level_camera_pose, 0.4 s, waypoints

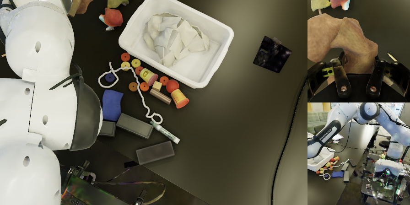R -311 844 610, -6 96 29, -41 24 -88, 58. Camera 1029, 0 96 29, 100 0 0
R422711403494596529459524412058

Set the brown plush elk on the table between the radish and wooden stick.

R419737413496594535461531413018
